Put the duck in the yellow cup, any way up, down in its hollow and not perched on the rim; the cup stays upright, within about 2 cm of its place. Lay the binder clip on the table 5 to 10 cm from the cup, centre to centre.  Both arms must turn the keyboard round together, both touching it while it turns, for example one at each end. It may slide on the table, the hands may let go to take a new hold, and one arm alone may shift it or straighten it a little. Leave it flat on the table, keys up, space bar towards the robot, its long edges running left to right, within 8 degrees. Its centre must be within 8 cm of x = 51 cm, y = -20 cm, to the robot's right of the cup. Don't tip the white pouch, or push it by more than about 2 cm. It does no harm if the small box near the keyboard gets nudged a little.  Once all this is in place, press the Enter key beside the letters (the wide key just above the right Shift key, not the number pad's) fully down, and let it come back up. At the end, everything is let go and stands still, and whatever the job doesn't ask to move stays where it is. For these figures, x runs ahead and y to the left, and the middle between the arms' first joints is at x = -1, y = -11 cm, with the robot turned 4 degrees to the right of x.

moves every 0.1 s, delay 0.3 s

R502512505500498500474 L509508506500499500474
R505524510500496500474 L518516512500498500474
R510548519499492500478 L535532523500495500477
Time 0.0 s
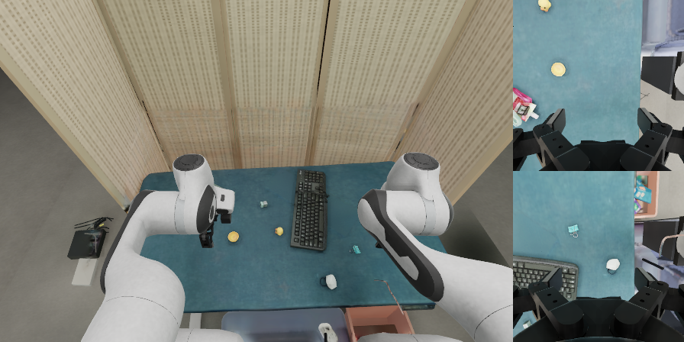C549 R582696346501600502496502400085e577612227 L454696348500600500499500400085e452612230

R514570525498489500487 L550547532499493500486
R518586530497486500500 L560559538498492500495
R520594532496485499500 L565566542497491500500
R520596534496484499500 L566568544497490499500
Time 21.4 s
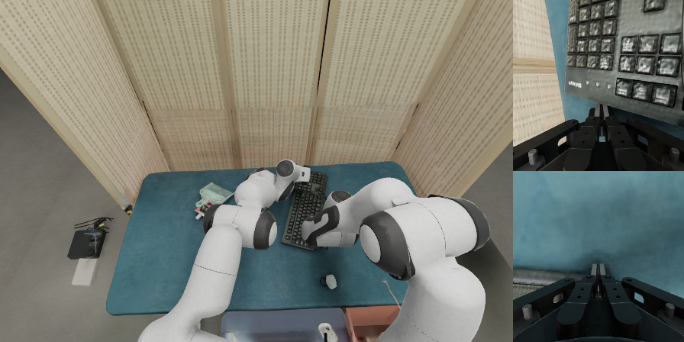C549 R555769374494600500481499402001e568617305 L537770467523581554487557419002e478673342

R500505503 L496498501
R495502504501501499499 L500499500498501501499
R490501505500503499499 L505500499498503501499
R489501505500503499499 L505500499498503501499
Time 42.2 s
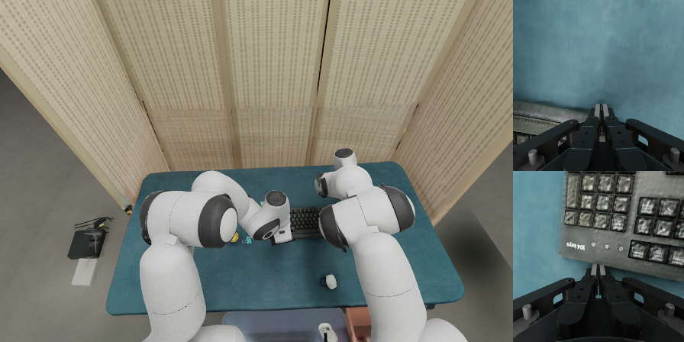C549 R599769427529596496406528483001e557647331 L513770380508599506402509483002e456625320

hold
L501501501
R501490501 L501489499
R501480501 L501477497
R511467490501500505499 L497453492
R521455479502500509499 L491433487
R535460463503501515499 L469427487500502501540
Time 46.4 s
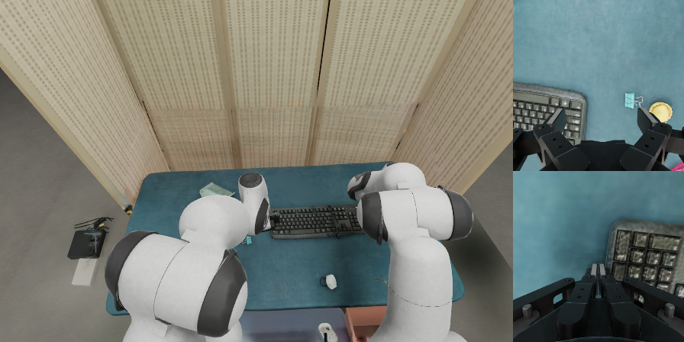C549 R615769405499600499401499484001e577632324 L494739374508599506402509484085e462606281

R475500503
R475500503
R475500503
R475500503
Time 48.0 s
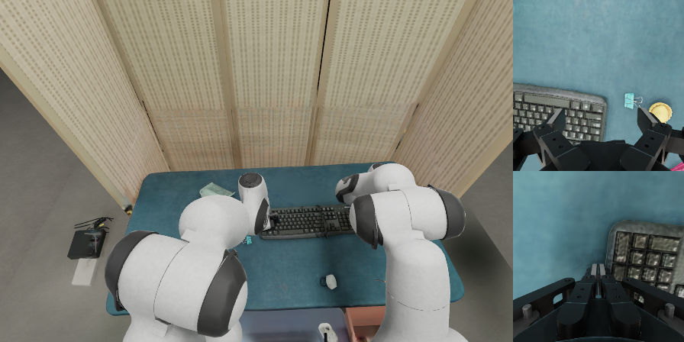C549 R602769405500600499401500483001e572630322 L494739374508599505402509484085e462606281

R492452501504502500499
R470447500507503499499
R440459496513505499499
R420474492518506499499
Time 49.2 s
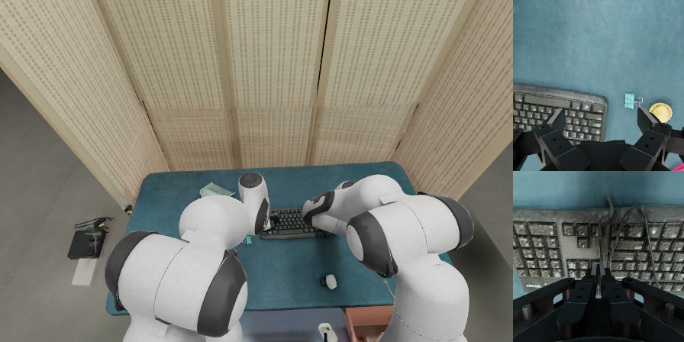C549 R563758401498595532400501491001e563619307 L494739374508599505402509484085e462606281

R500508510504504501499
R501504512503504501499
R500499513503503501499
R498497513503503501499
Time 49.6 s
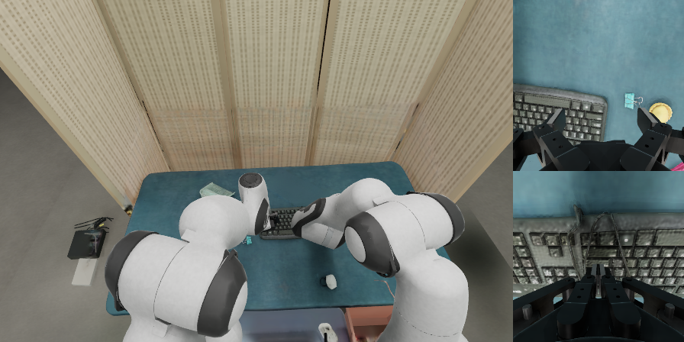C549 R556761398498593538400500493001e562620309 L494739374508599505402509484085e462606281

R497496514503502501499
R497496514503502501499
R498498512503502501499
R498500509
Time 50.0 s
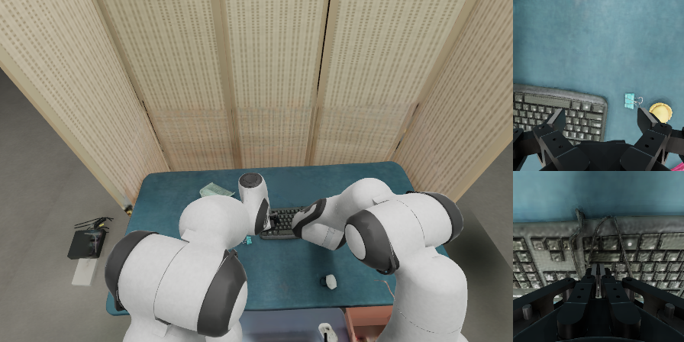C549 R557762398498592538400500494001e563621310 L494739374508599505402509484085e462606282

R500502505
R501502502
hold
hold
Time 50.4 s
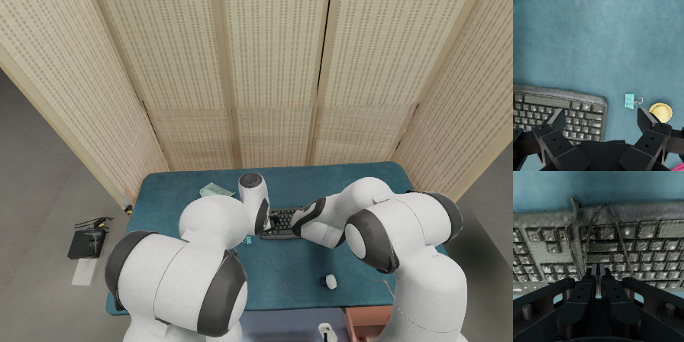C549 R556761401498591540400499496001e563622311 L494739374508599505402509484085e462606282

hold
hold
hold
hold
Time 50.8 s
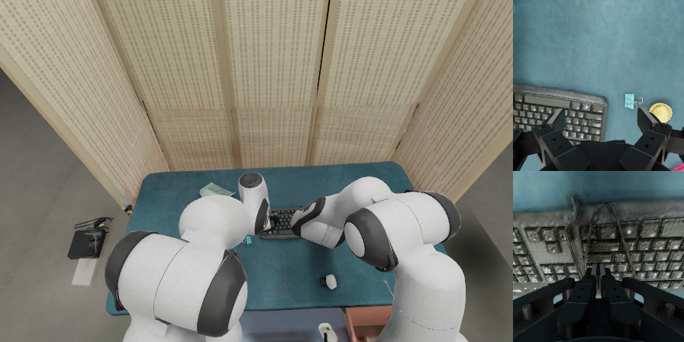C549 R557762401498591541400499497001e563622312 L494739374508599505402509484085e462606282

hold
hold
hold
hold
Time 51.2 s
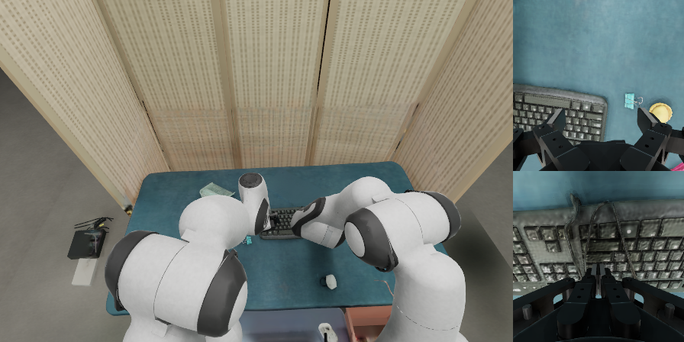C549 R557762401498591541400499496001e563622312 L494739374509599505402509484085e462606282

R501501499
R501503500500498500499
R501505500
R502507500
R502509499
R501510499
R501510499
R500510500
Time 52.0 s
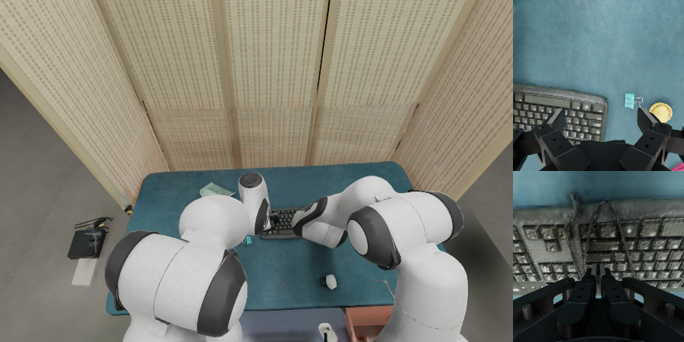C549 R556762402497591541400499495001e565622312 L494739374509599505402509484085e462606282

R501509500
R501509501
R501509502
R501509502
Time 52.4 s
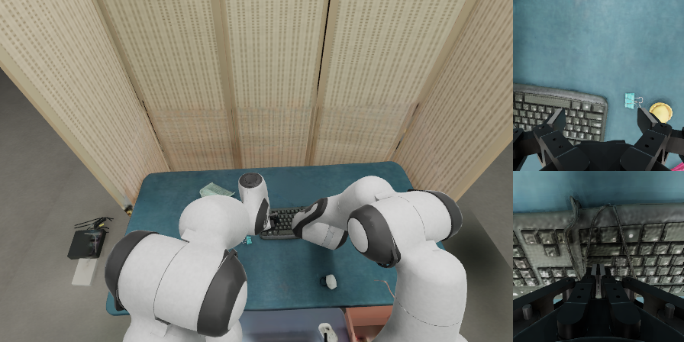C549 R557764401497591541400499495001e565623314 L494739374509599505402509484085e462606282

R500507502
R500506503
R500505503
R500504503
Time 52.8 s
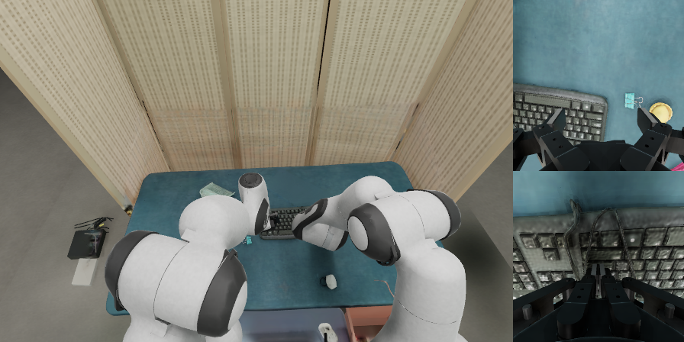C549 R557765401497591541400499495001e566624315 L494739374509599505402509484085e462606282

R500504503
R500504503
R500503503
R500502502
R500502502
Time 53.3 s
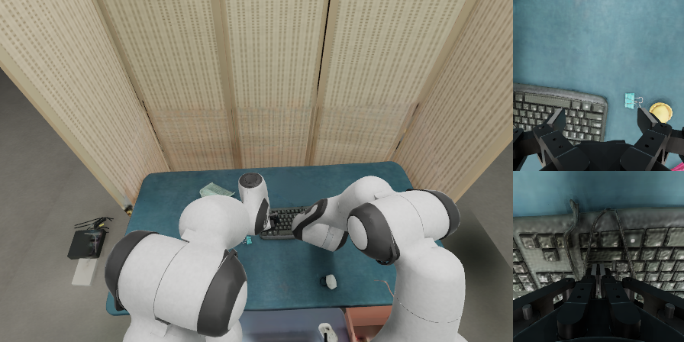C549 R557766401497591541400499495001e566625315 L494739374509599505402509484085e462606282

R500502502
R500502502
R500502502
R500502502
R500502502
R500502502
R500502502
R500502502
R500490502
R500479502
R501460496500500499540
R500444487499500500540
R496436478498500501540
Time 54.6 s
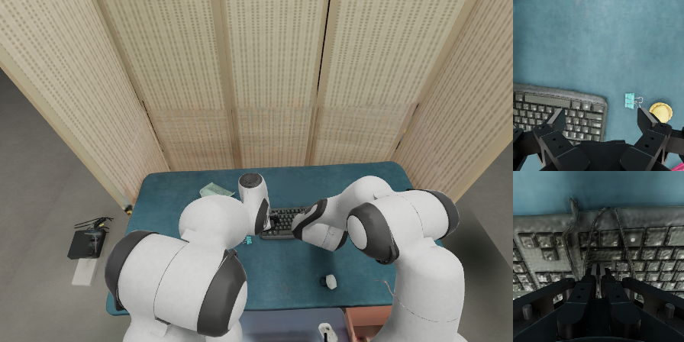C549 R557766402497591541400499495001e565624315 L494739374509599505402509484085e462606282

R493436469498501503540
R492449464498502504540
R493465462497502505540
R494482465496502505540
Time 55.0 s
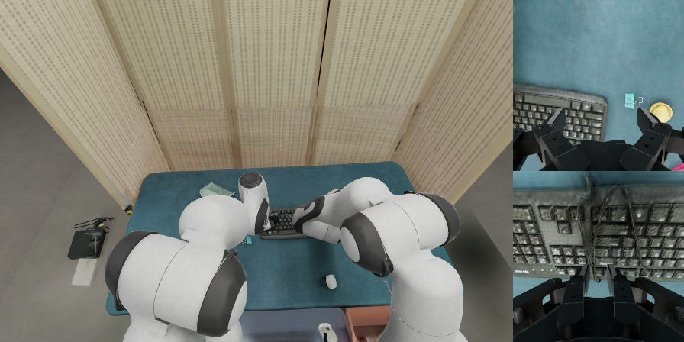C549 R559757405501590543400504493022e560621309 L494739374509599505402509484085e462606282

R496493470495502505536
R496498474495502505527
R496500477495503505518
R495500479496503505509
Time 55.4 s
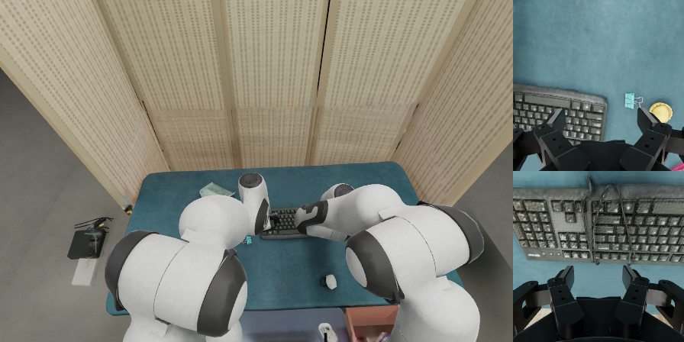C549 R558743401501590544400504493062e559614296 L494739374509599505402509484085e462606282

R494499480496502505500
R494498483497501504500
R496496488498501504500
R498495494
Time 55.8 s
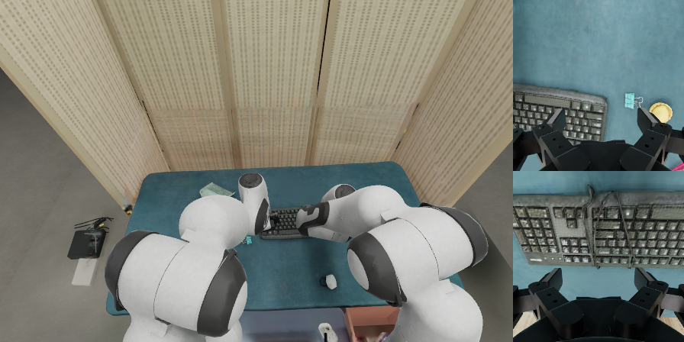C549 R558744399501591542400504494085e559613294 L494739374509599505402509484085e462606282

R500497498
hold
R501501502
R502502503
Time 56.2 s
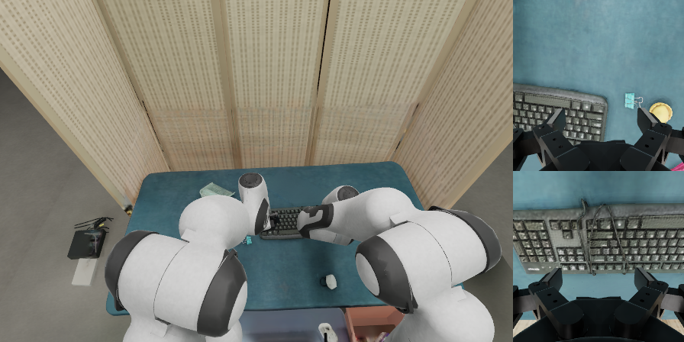C549 R557743395498592540400500495085e562611292 L494739374509599505402509484085e462606282

R502502503
R502502503
R502502503
R501502503
R501502503
R500502503
R500502503
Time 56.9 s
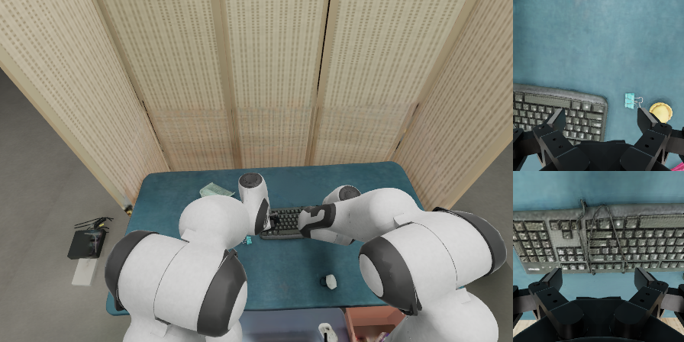C549 R557742395497591540400499495085e563611291 L494739374509599505402509484085e462606282

R500501503
R500500503
R500499502
hold
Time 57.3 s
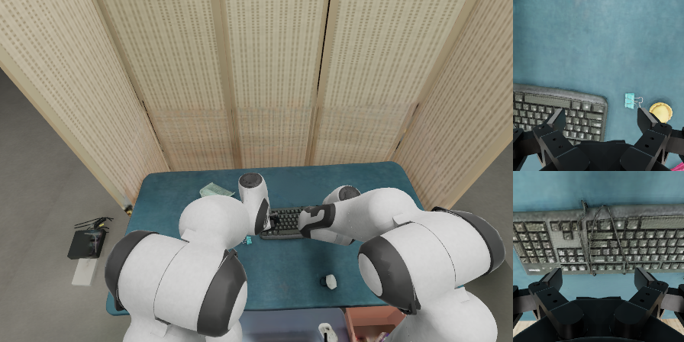C549 R557743395497592540400499495085e563611291 L494739374509599505402509484085e462606282

hold
hold
hold
hold
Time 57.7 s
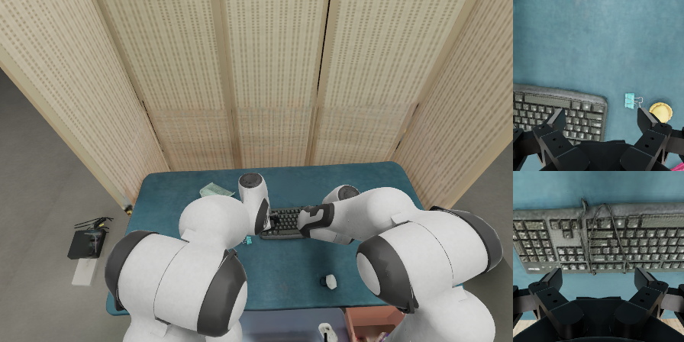C549 R557743395498592540400500495085e562611292 L494739374509599505402509484085e462606282

hold
hold
hold
hold
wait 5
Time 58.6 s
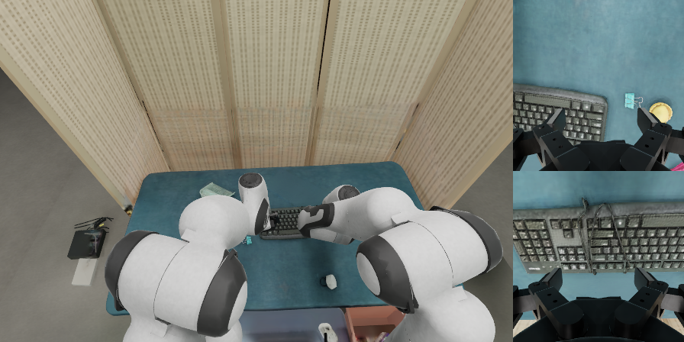C549 R557743395498592540400500495085e562611292 L494739374509599505402509484085e462606282

done
